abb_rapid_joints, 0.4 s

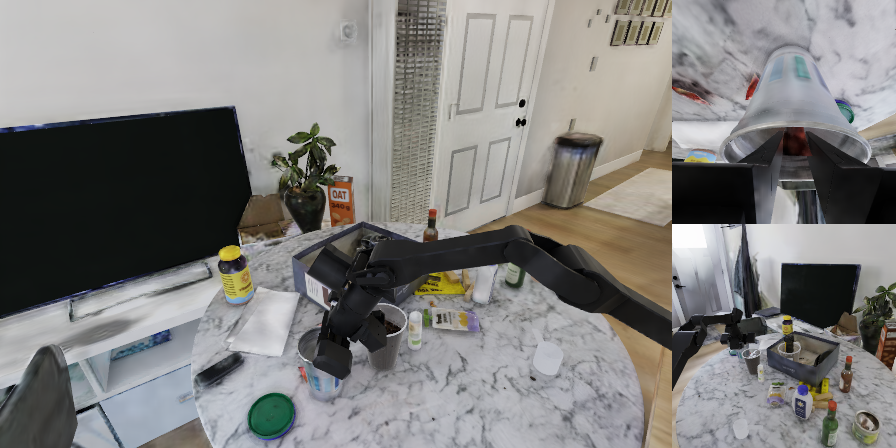R joints 30 151 133 -42 -4 172, 536 319 107, 40 31 -87, -62 78 -1, 16. Camera 164 602 604, 67 -60 -44, -69 -72 -5
MoveAbsJ [29.7,151.3,132.9,-41.8,-4.1,172.2], vmax, fine, tool0;
g_MoveTo 15.8;

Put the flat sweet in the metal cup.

MoveAbsJ [29.7,152.3,133.4,-41.1,-4.2,172.9], vmax, fine, tool0;
g_MoveTo 0.0;
